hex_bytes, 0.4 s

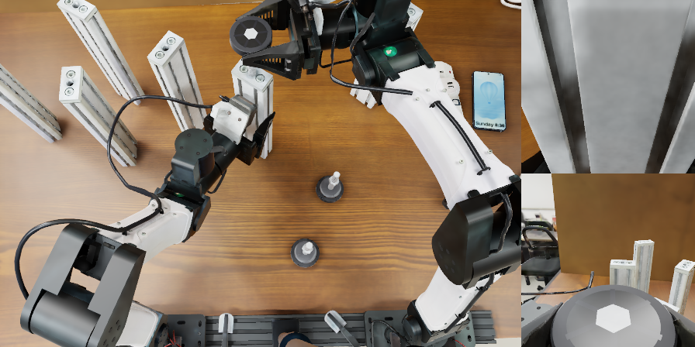R -27 514 359, -99 0 -16, -16 0 99, 57. L -19 733 364, 55 20 81, 82 1 -57, 60. Camera 911, -2 95 31, 100 2 0

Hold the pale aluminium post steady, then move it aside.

7857FF7FE8137E882A8847E78068027F67E97DB897
